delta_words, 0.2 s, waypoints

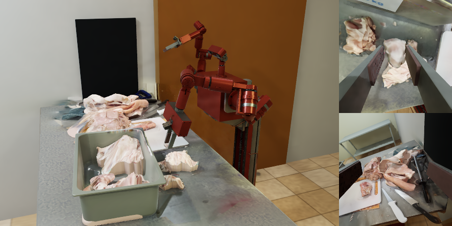R -22 358 2285, -87 38 -32, -20 31 93, 94. L -3 618 1302, -26 96 15, -40 -24 88, 31. Camera 780, 0 34 94, 100 0 0

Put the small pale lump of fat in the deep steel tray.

R right 1 up 2 near 1 tipaway 0 L left 65 up 28 near 30 tipnear 12 cw 4 tipleft 8 close 14
